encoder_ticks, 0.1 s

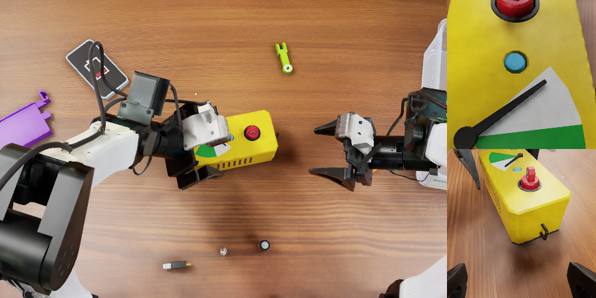R joints -10 103 45 -31 -65 -90, 286 -147 76, 18 89 -42, 98 -20 0, 71. L joints -19 104 48 -11 39 51, 305 39 35, 10 -70 -71, -98 -20 6, 93. Camera 19 35 906, 31 -2 -95, -1 -100 1
1929,3215,2563,1692,1312,1029,71,1834,3236,2599,1927,2488,2630,93

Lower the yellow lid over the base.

1929,3215,2563,1692,1312,1029,71,1850,3160,2647,1818,2495,2653,93
